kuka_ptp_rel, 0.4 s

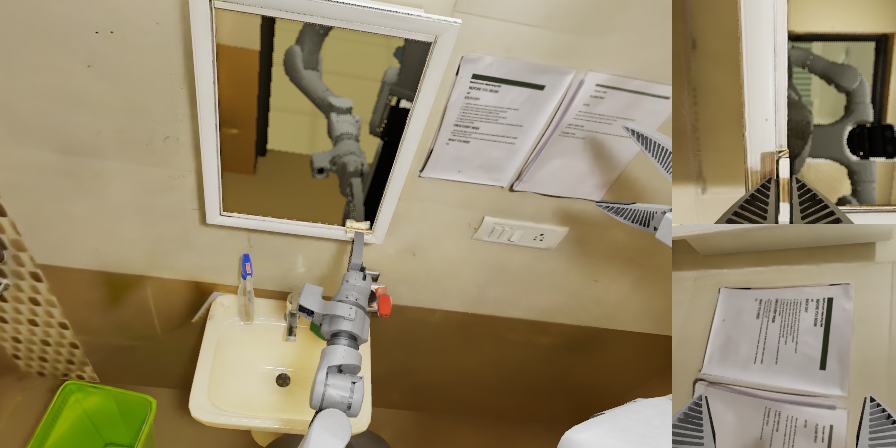R joints -122 -57 126 -164 25 -42 70, 348 -322 832, 94 1 -33, 33 3 94, 119. L joints 80 33 39 -128 -105 -22 8, 539 -31 486, 89 -45 0, 0 0 100, 10. Camera -5 332 1257, 58 -32 -75, -31 -94 16

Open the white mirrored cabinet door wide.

R: GRIP(118.5)
L: PTP_REL {A1 6.86, A2 7.83, A3 -4.80, A4 -5.58, A5 -4.56, A6 2.24, A7 -4.13}
L: GRIP(6.4)
